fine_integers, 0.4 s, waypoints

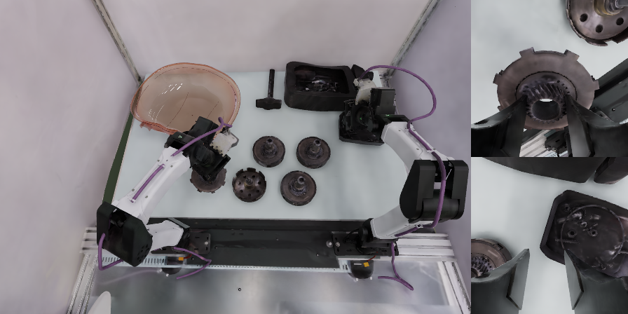R 417 -296 129, 72 12 -68, 18 -98 1, 43. L 209 204 143, 25 -21 -95, -70 -71 -3, 44. Camera -156 64 950, 46 6 -88, 2 -100 -6
41744,-29623,12936,-28109,-2621,-12325,4284,20943,20438,14326,27801,-11425,4757,4438

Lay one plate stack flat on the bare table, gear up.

40126,-22299,15123,-27631,-5346,-11408,5502,19812,21744,8572,27265,-11937,4376,0
